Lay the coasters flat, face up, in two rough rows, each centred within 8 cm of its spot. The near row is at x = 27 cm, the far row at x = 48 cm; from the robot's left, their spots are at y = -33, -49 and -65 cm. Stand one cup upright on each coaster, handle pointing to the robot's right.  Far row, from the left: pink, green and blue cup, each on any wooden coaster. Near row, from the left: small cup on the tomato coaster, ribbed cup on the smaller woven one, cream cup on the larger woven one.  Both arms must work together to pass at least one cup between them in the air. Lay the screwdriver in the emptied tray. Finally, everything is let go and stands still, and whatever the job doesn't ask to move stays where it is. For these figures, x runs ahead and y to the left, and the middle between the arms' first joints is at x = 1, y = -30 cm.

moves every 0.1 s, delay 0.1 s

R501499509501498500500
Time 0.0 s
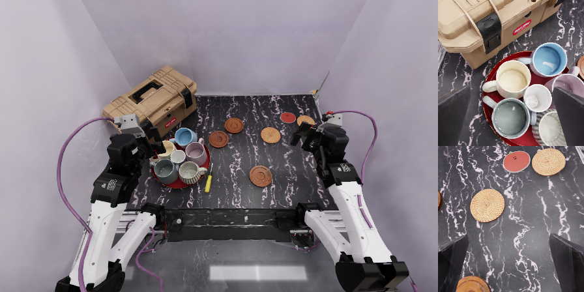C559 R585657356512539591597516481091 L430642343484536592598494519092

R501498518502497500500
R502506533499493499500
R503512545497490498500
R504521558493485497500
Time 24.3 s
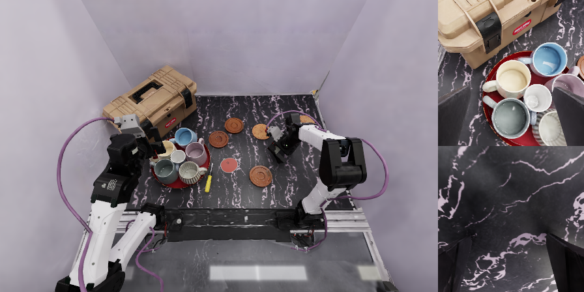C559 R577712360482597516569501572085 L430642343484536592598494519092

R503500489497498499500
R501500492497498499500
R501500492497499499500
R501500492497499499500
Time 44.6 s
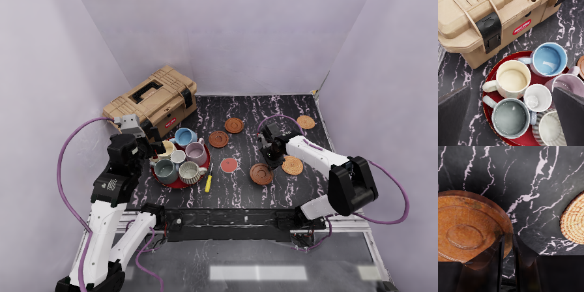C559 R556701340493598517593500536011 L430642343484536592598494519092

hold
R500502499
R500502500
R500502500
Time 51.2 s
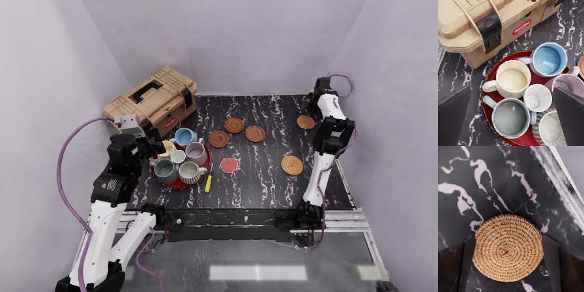C559 R627704423534583545581499441075 L430642343484536592598494519092

R505480515507501497500
R503481514507501497500
R503484512506501498500
R502487510505501498500
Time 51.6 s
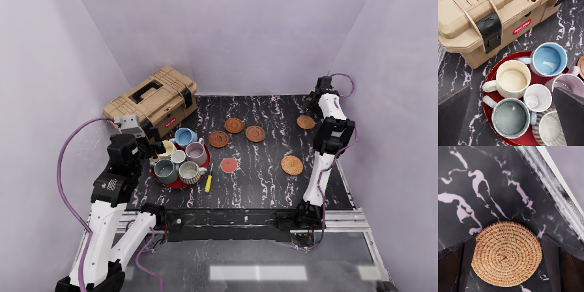C559 R628703424536581546580499439075 L430642343484536592598494519092

R502487509505500498500
R502489508504500499500
R501494504
R500496502
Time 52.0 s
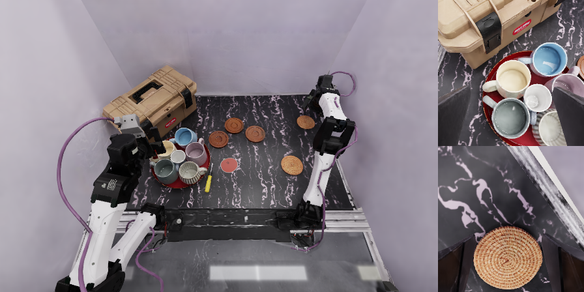C559 R629700426538579549579500439075 L430642343484536592598494519092

hold
R499502499
R499502498
R499502499
R499502499
R499502499
R499502499
R499501499
R500502499
R499502499
R499508499
R499515500
R500526500
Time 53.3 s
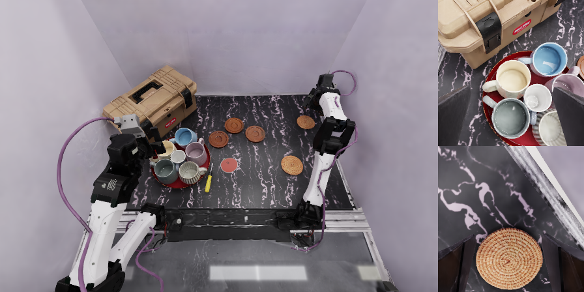C559 R629699427538578550579501439075 L430642343484536592598494519092

R500535500
R499534500
R500527502
R500518503
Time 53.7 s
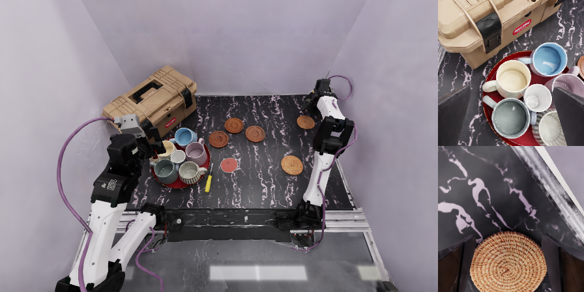C559 R629707426537579548579500439075 L430642343484536592598494519092

R501512503
R500512502
R500514500
R499512499
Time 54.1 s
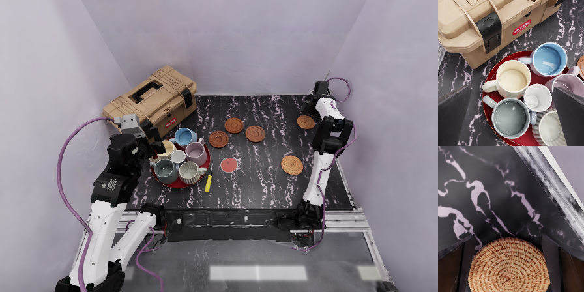C559 R629710427538578549579501439075 L430642343484536592598494519092

R499511499
R499510498
R499509498
R499509498
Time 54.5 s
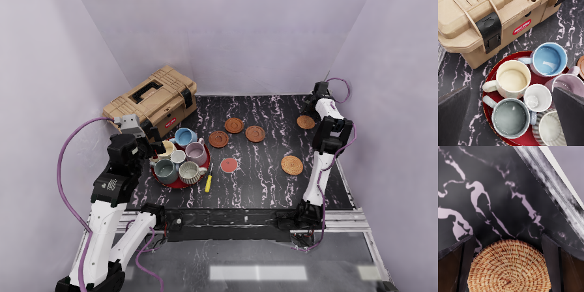C559 R629710427538578550579501439075 L430642343484536592598494519092

R499509498
R499508498
R499507498
R499507497
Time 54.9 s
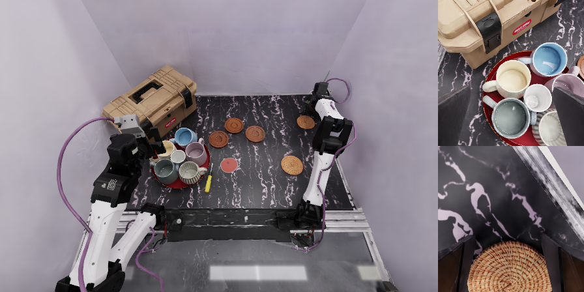C559 R629711428538577551579501439075 L430642343484536592598494519092

R498507496
R498507496
R498507496
R498507496
R495501493
R492496490
R487496484
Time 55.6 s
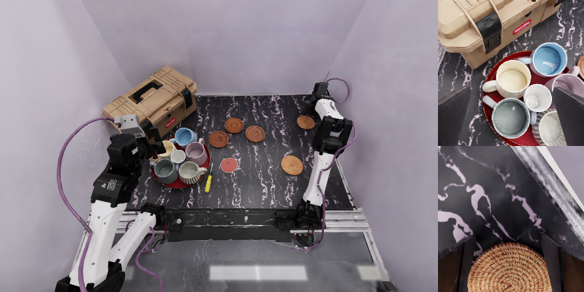C559 R630711428539577551579501438075 L430642343484536592598494519092

R482497479497499501500
R477498474496499501500
R474497474496499501500
R472497476496500502500
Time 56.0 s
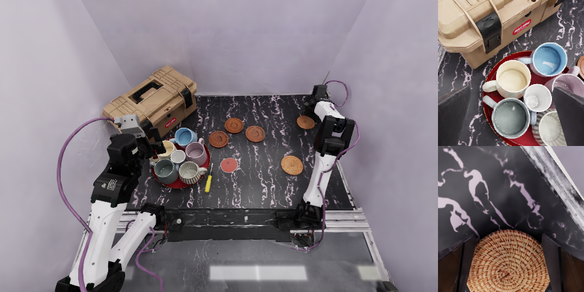C559 R627711424539576552579501439075 L430642343484536592598494519092

R472497477496500502500
R472497477496500502500
R471497477497500502500
R470497477497500502500
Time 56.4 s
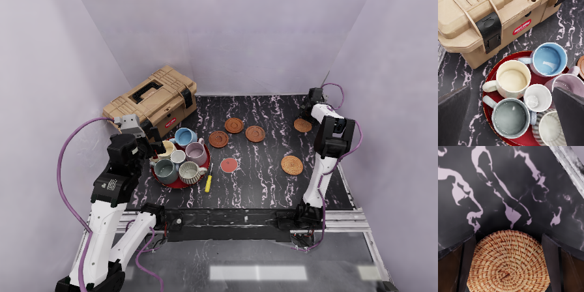C559 R621711419540576551579500439075 L430642343484536592598494519092

R470497477497499502500
R470497477497499502500
R470497478497499502500
R470498478496500502500
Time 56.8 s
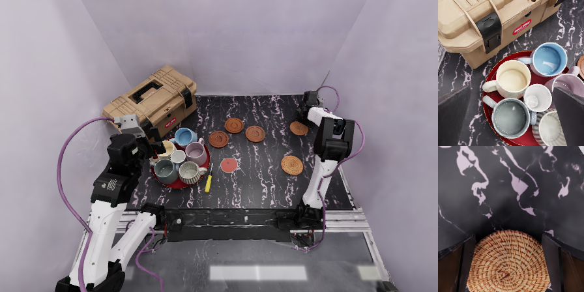C559 R614711413540576552579500439075 L430642343484536592598494519092

R470497478496500502500
R470498478496500502500
R469498476496499502500
R469498476496499502500
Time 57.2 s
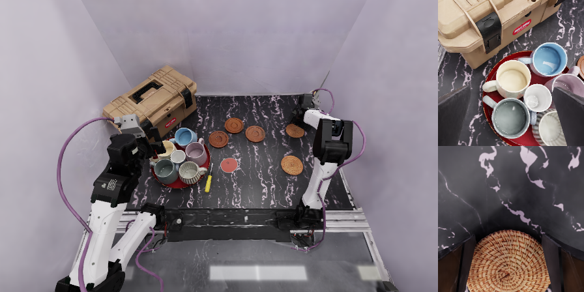C559 R608711409540576551579500438075 L430642343484536592598494519092

R470498476497499502500
R470498477497499502500
R471498477497500502500
R471498478496500502500
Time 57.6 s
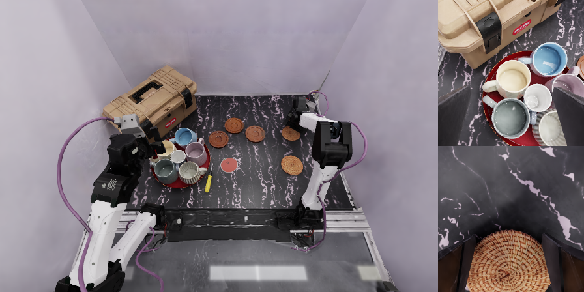C559 R601711404540576552579500439075 L430642343484536592598494519092

R471498477496500502500
R471498476496500502500
R470498475496499502500
R470498475496499502500
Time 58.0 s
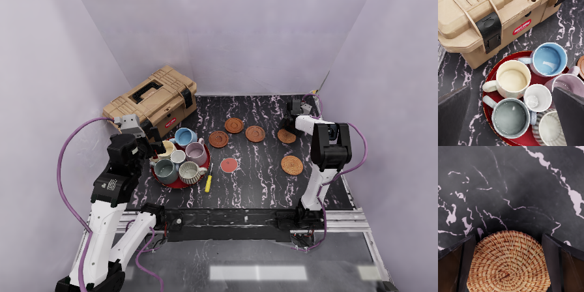C559 R595711401540576552579501439075 L430642343484536592598494519092

R471498475496500502500
R472498475496500502500
R472498474496500502500
R473498473496500502500
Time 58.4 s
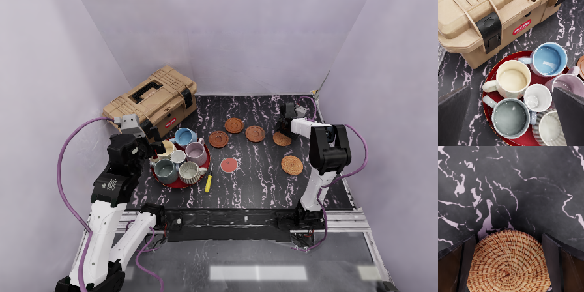C559 R588711396540575552579500439075 L430642343484536592598494519092

R473498473496500502500
R474498473496500502500
R475498473496500502500
R475498472496501502500
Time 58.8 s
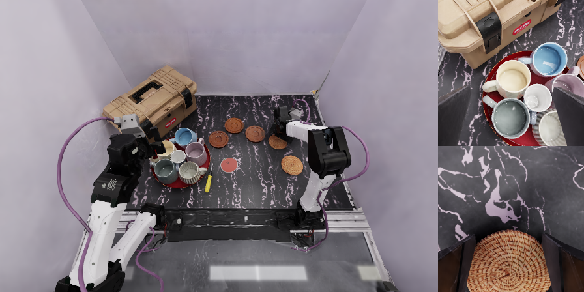C559 R582711392539575553580501439075 L430642343484536592598494519092

R476498471496501502500
R476498471496501502500
R477498470495501502500
R478498470495501501500
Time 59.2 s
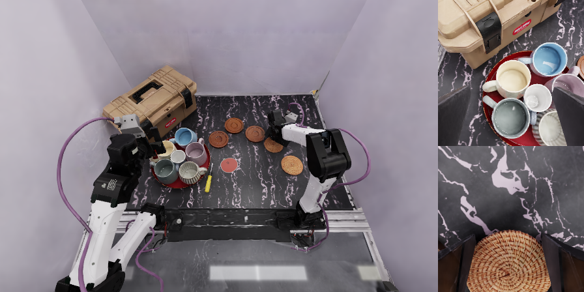C559 R575711387539575553580501440075 L430642343484536592598494519092

R479498469496501501500
R480498468496501501500
R480498468496501501500
R481498469496501501500
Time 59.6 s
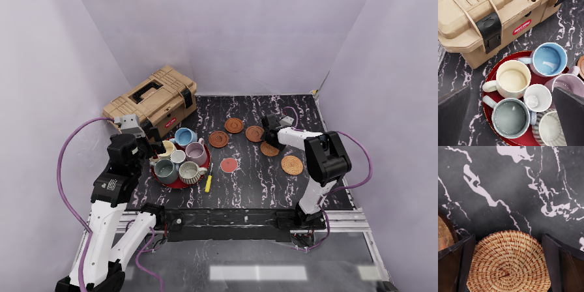C559 R569711381539575553580501440075 L430642343484536592598494519092

R482498469496501501500
R483498467496501501500
R483498467495501501500
R484498466495501501500
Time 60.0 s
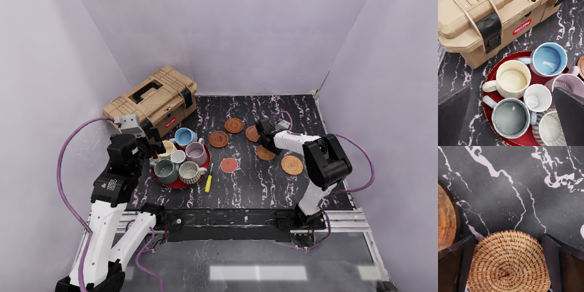C559 R564711375539575553580501440075 L430642343484536592598494519092

R485498467496501501500
R486499466496501501500
R486499466496501501500
R487499466495501501500
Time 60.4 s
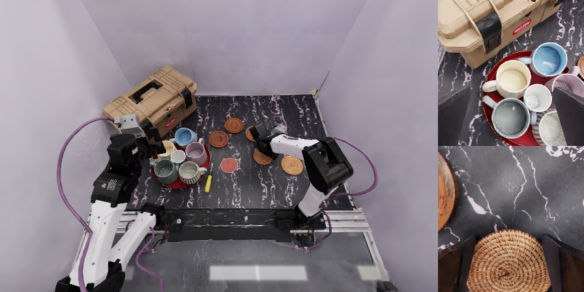C559 R559711369539575554580502440075 L430642343484536592598494519092

R488499465495501500500
R490499468495501501500
R492499471495501500500
R496499477495501501500
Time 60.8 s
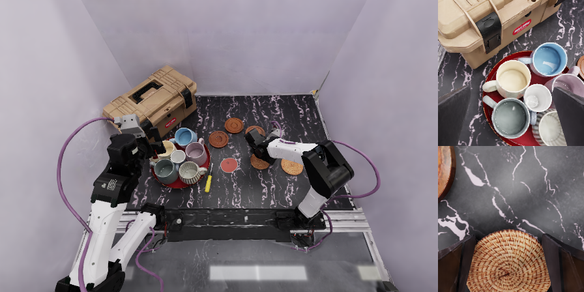C559 R555711363539575554580502440075 L430642343484536592598494519092

R499499482495501500500
R500499485495501500500
R501499485495500500500
R500499485495500500500
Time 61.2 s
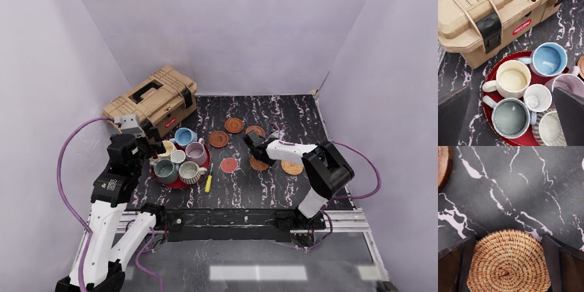C559 R554711362539575554579503439075 L430642343484536592598494519092

R500499486495499500500
R501499487495499500500
R502499490496499499500
R503499494497500499500
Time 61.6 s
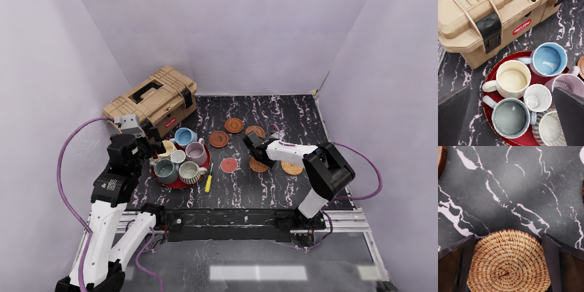C559 R554711359538577551579502439075 L430642343484536592598494519092

R502498498
R502498501
R502498502
R502497503
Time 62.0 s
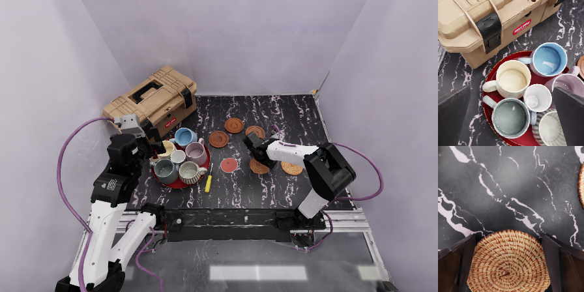C559 R554711357538578549579500438075 L430642343484536592598494519092

R501497503
R501498503
R501498503
R501498503
R501498503
R501498503
R501498503
R500498504
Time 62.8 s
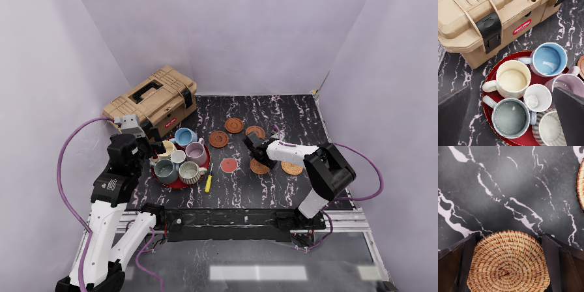C559 R554711357539578549579499439075 L430642343484536592598494519092

R500498504
R503493507
R505487512
R506472514
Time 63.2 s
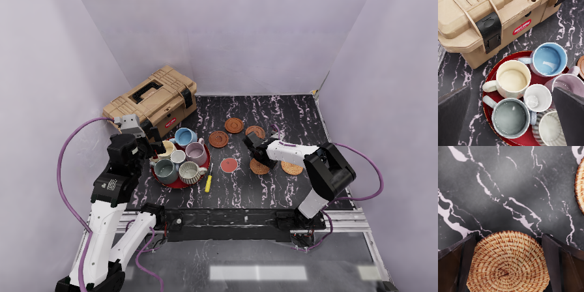C559 R555710357540578548580496440075 L430642343484536592598494519092

R506458517503500501500
R494448522505497504500
R484444525506493506500
R466461530502482507500
